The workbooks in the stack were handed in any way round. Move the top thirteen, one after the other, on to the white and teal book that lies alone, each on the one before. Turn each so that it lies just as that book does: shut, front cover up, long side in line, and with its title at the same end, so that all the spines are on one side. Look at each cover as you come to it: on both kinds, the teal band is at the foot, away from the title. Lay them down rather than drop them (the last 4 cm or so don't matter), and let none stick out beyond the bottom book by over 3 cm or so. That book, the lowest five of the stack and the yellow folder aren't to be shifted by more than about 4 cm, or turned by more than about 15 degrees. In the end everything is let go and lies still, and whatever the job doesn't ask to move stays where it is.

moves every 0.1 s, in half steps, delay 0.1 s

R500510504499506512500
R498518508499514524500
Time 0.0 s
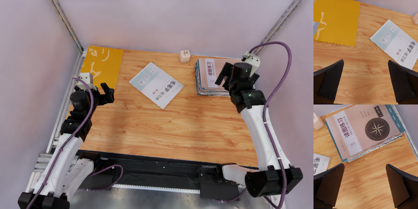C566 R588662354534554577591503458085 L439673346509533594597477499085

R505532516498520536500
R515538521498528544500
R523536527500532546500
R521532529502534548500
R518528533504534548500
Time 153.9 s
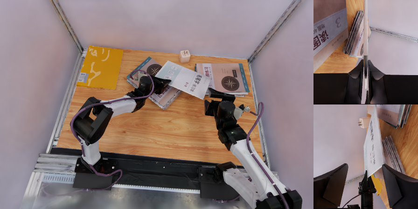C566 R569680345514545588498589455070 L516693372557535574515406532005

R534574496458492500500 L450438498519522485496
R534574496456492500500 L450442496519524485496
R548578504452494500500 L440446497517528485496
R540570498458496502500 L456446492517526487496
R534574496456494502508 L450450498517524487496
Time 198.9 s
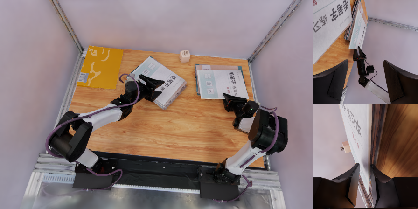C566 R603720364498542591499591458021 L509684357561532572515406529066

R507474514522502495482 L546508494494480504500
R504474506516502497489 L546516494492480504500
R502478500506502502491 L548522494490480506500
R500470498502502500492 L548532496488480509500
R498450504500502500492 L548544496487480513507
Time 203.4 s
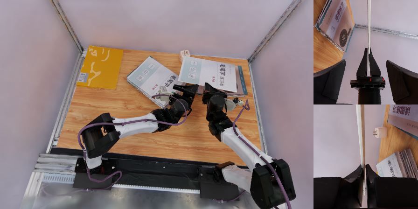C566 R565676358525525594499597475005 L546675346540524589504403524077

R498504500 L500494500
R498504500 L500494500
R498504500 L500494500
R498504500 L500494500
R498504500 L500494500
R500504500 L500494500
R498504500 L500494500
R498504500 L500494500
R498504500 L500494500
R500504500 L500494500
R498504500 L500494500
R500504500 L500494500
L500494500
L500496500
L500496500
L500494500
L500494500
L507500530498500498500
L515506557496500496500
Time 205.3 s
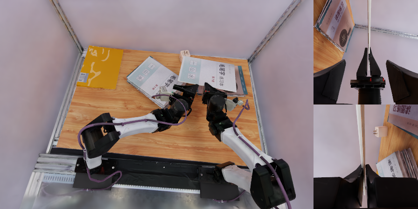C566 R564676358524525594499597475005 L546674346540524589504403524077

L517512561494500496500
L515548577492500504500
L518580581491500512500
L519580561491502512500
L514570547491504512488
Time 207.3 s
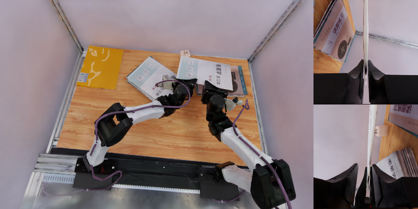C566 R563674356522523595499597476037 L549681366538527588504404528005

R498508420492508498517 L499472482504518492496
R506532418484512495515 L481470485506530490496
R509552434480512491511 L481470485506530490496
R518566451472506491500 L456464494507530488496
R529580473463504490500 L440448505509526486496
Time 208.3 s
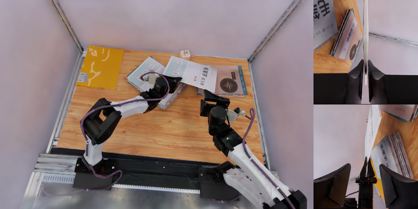C566 R561674341516535592500594465059 L530687371550531581512405529005

R532534491472496501500 L455456486511528487496
R530542491470494499505 L448452494511526487496
R530548493468492499505 L450450490513528487496
R544550498466494500500 L437454489513532487496
R534544498470494499500 L455452484513530487496
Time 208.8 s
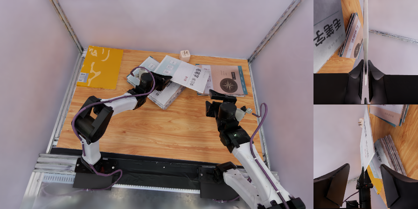C566 R569677341515546588497589454064 L517689375557532575514406530005

R528550499468492499500 L448456490513528487496
R528554501468490499500 L449458486513530487496
R540558506464492500500 L439462485512534489496
R532550503470494499500 L457462478512530489496
R528550503470492499500 L451462484512528491496
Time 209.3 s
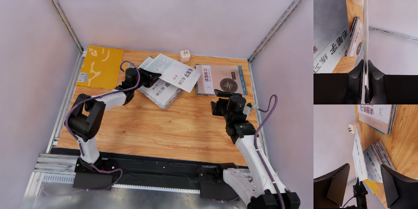C566 R576683344512558581497582442064 L502690380562531572514405529005

R530550505470492501500 L451466482512530491496
R543556512466494502500 L441470485510532492496
R536552508470496499500 L455472482510530492496
R537560510468494501506 L453476488508528494496
R539566514464492502506 L461480488508530494496
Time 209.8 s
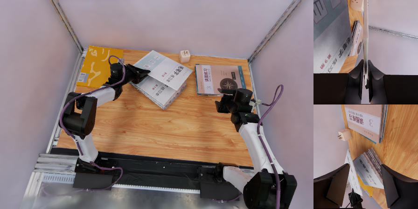C566 R582689348510568573498574432065 L488689384566529569514404526005

R545566518464494504500 L467482489506530494496
R547576520460496504500 L478486491506528494496
R543578516460494506500 L482494491502524496496
R543576518458494506500 L491498486500524496496
R545580522456494506500 L501498482498522496496
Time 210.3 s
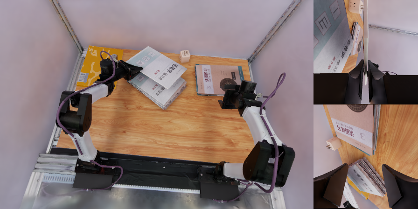C566 R591699357507579560498561420069 L480687387571526566515403521005

R541580516454494506500 L507496480498520496496
R535572510456494506500 L511496477498518494496
R528564503460494506500 L513496477498516494496
R524552495464496508500 L513498479498516494496
R520544491468496507500 L513498481498514494496
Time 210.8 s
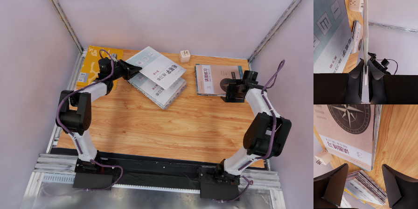C566 R598709367503588547501547412069 L480687386573525564516403521005

R517540485470498505500 L511498481498514496496
R513538479472498505500 L507496486500510496496
R509536478474500505500 L506494490500508498496
R511532477476500505500 L502496496
R511532479478502505500
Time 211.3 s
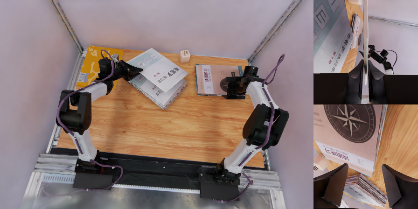C566 R600712370502591541502541409069 L482686384577524559515403520005

R513530481478502505500
R511530479478502505500 L498504502
R509528476480502505500 L498504502
R507526470480502505500
R504524466482502505500
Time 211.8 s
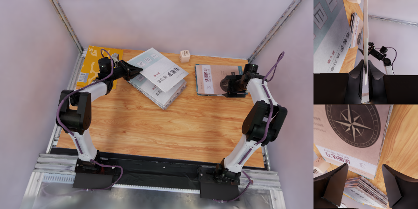C566 R601713372501592539502538408069 L481686384578524558515403520005

R505522468482502503500
R505522468484502503500
R505522468484502505500
R505520472486502503500
R503518478488502503500
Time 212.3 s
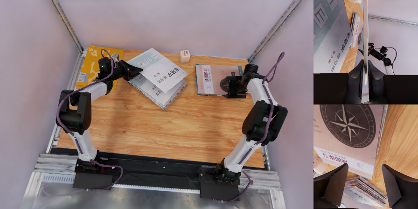C566 R602714370501594535501535406069 L481686384578524558515403520005

R499512486492500502500
R498504492
R498500498
hold
R500496504
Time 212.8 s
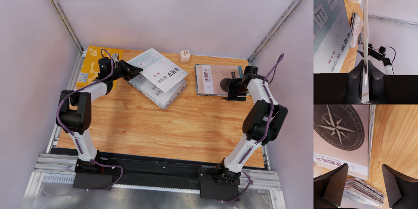C566 R602716367499595531501531405069 L481686384577524558515403520005

R500496504
R500496504
R500496504
R500496504
R500496504
R500496504
R500496504
R500498504
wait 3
R500520508 L505522488496500502496
R503540512 L511546477490502506496
R503552512 L513566479488502509496
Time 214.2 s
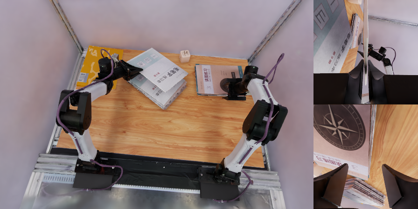C566 R602716369500595532501532405069 L481686384577525559515403520005

R500562504 L511584481484502511496
R498562496 L507600478480500511496
R496558490 L505604472480502511496
R495560486496502500495 L505594468477502515514
R495560482496502500495 L507580470475504519514
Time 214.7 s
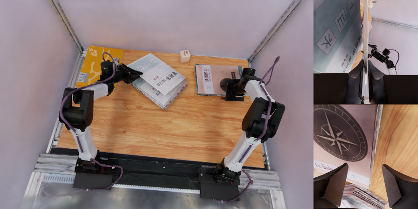C566 R603723371500594534501534406069 L480699384574533558520406526005

R495568468494502500483 L509568474473504521527
R494574458494502500487 L511566477469504523516
R493570430490500500489 L509550478467502526522
R493570398484502501500 L505540472465502526512
R492568376476502501500 L486538451471502519509
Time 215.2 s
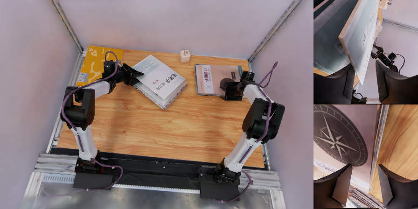C566 R602725372500589545502545411052 L481703384571546554530412536043

R493568352468502503500 L471536433477502515500
R494566366464502504500 L473532435482502511500
R492560366464500504500 L465514424486502507500
R490556362464500502500 L452494422492502504500
R488528370464500502500 L452480420498504498500
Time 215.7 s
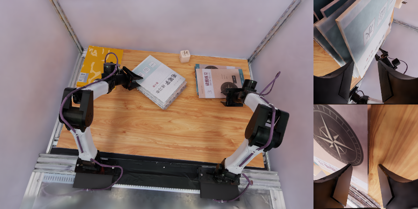C566 R603725362500588548501548412051 L476707378568553551535416542044

R489504386462500502500 L463470428502504494500
R490504412466500502500 L483484441500508494500
R493488432472500501500 L493492444498508492500
R498474450480500499500 L496496448498508492500
R500464460484502499500 L492496448498506492500
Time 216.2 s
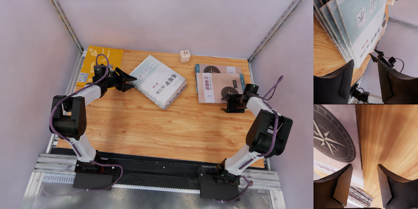C566 R601724351498593536501536407051 L470700372569548553532413538044

R503460474490502496500 L492492454500506494500
R505458482494502496500 L498496460498506494500
R505464484496502496500 L502504462496506496500
R505468484496502496500 L504512464492506496500
R505470484 L504516464492504498500
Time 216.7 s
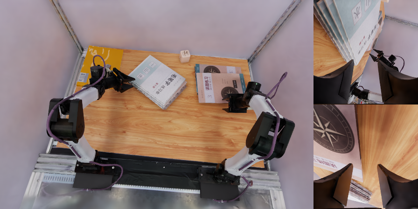C566 R601719349497594533501533406051 L469697371571545555530411534044

R505468486 L504516464492504498500
R507468488 L502516466490504498500
R507470488 L503512470492504498500
R507476488 L503506482494502500500
R507482488 L501506486
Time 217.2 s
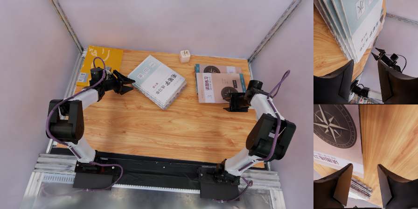C566 R601716349497594533501533406051 L469698368572545553530411535044

R507486488 L502506492
R507488488 L500506496
R508486490 L500506498
R508486490 L500504500
R508488492 L500502500
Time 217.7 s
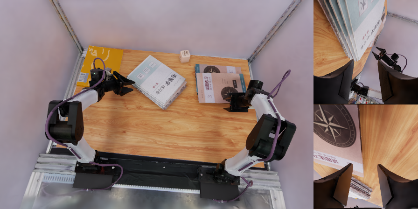C566 R601715348498595532501532405051 L469699366572547552530412537044

R506494494
R502500496
R500504498
hold
hold
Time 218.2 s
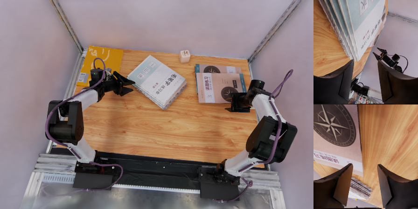C566 R602714347500595532500532405051 L469699366572547552530412537044

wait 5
R500506492516500501500 L502498502502502496500
R499510484532500501500 L506496502502506494500
R499508486546500500500 L508494504502508492500
R502494502556498499500 L512492503502510490500
R503480532566496499506 L514490509501510488506
R504478542570496499506 L517490513501510488506
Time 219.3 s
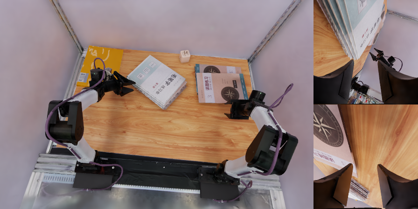C566 R602717342501589545498545411051 L470698366574545550529412536044

R502478540570496499506 L521486517501510486507
R502472540572496499500 L523480521501510486500
R502462544574496499500 L525476523501510484500
R502456546574496499500 L527474523501512484500
R502452546576496499505 L531476521501512484505
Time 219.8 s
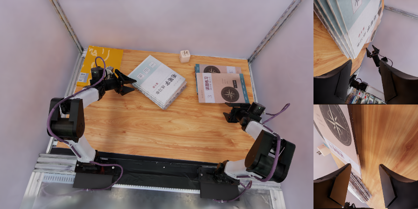C566 R603718345502570571499572430057 L472697368578541548526410535052

R502456544574494499505 L533476519499512484505
R498478540556494499500 L535476518499512484506
R496488542542494498500 L533476519499512486500
R494490552532494497500 L533476519499512486500
R493498556524494499500 L533478517499512486500
